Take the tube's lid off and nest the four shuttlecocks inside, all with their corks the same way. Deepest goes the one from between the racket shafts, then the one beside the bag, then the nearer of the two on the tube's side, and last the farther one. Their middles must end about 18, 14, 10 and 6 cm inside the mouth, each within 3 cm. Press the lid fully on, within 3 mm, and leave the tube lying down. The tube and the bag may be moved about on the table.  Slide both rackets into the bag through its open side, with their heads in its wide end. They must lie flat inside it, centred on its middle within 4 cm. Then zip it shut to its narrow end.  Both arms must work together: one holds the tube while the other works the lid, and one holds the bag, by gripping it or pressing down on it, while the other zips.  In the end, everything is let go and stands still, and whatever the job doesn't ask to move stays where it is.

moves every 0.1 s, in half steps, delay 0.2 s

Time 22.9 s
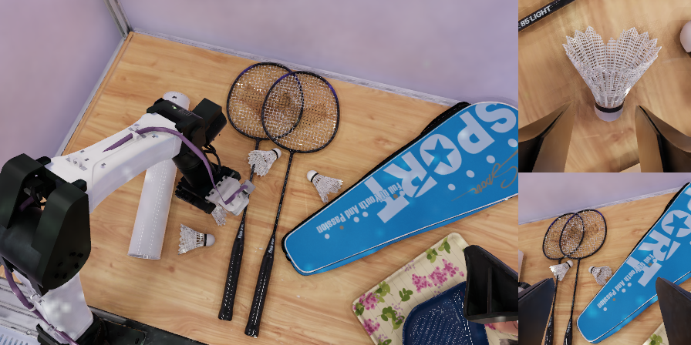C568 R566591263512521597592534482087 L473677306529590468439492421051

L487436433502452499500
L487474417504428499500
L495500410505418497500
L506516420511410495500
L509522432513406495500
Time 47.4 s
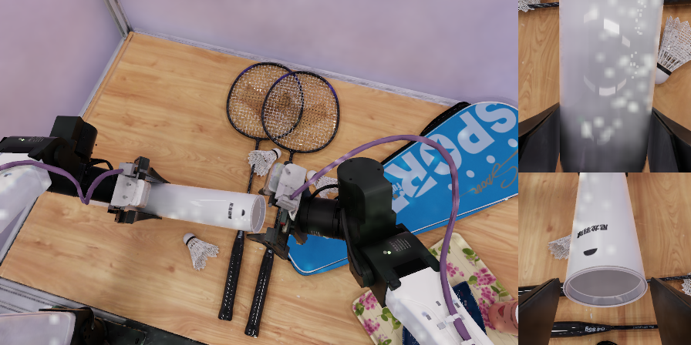C568 R495640284411538526527499596065 L452660298584554494482517403064

R499498498500500500460
R499498498500500500460
R530486490 L481506505
R563476481 L463512510
R592466474 L446518514
R618456467 L429526521
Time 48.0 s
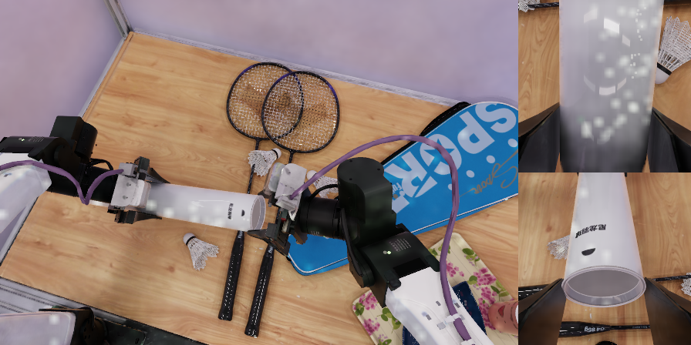C568 R495639283410537524526500597065 L453660297586550492482516403064

R608464472 L424532526504498514490
R596472479499506496490 L419542529507496525490
R578484482495508497490 L427540527507496527490
R520496472496494499490 L477516508505506513490
R499504471494490502490 L497506503504508507490
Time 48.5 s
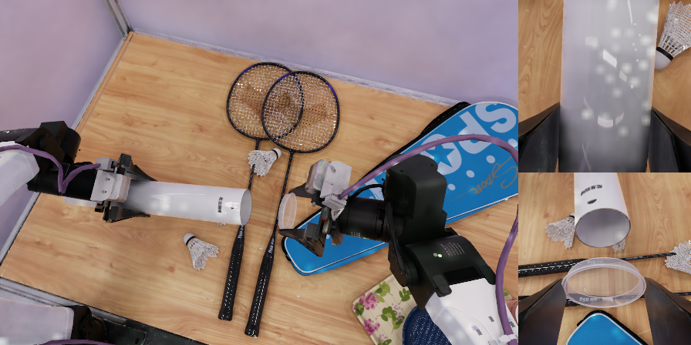C568 R511633284412537530531497595065 L443663300586551496487515402064

R498502478497492503490 L499502502503508503490
R498498484499494502490 L501502502502506501490
R499496490
R500498494
R501496496 L501498496
